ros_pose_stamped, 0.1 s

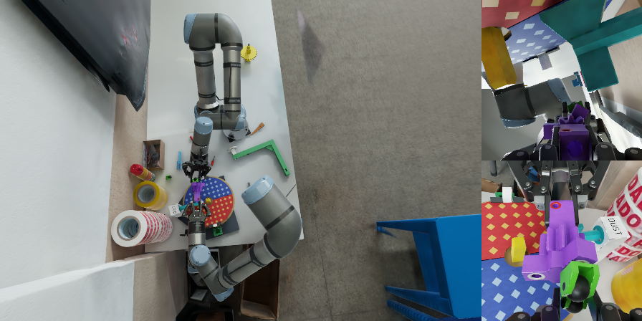R 323 -67 199, 47 49 -73, 87 -39 31, 30. L 346 20 208, -34 -93 -17, 87 -38 31, 27. Camera 219 244 1429, -11 -24 -96, -91 42 0
right_pose: {position: {x: 0.3228, y: -0.0670, z: 0.1986}, orientation: {x: -0.750, y: -0.551, z: -0.361, w: 0.061}}
right_gripper: {position: 0.0305}
left_pose: {position: {x: 0.3458, y: 0.0201, z: 0.2081}, orientation: {x: 0.689, y: 0.334, z: -0.462, w: 0.448}}
left_gripper: {position: 0.0272}

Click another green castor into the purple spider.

right_pose: {position: {x: 0.3172, y: -0.0743, z: 0.2080}, orientation: {x: -0.750, y: -0.551, z: -0.362, w: 0.061}}
right_gripper: {position: 0.0306}
left_pose: {position: {x: 0.3456, y: 0.0200, z: 0.2081}, orientation: {x: 0.689, y: 0.334, z: -0.462, w: 0.447}}
left_gripper: {position: 0.0001}
